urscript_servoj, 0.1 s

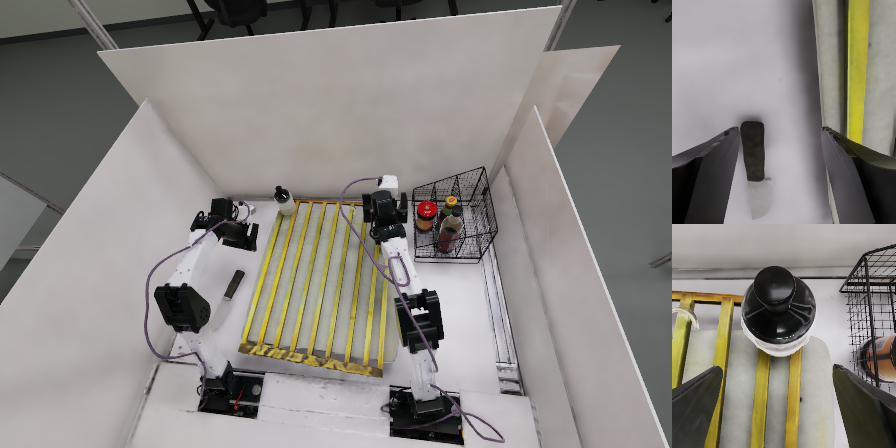R joints 14 118 102 -13 12 7, 573 -187 192, 85 -1 -52, 0 -100 1, 88. L joints 2 119 111 -61 4 14, 454 317 136, 36 -7 -93, -21 -98 -1, 65. Camera -12 -196 1064, 51 17 -84, 9 -99 -14
servoj([0.2485, 2.0599, 1.7822, -0.2327, 0.2152, 0.1164]) # right
rq_move(10) # right
servoj([0.0355, 2.0691, 1.9393, -1.0588, 0.0752, 0.2386]) # left
rq_move(75) # left

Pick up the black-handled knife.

servoj([0.0894, 2.0632, 1.9652, -1.2503, 0.0569, 0.3397]) # left
rq_move(88) # left
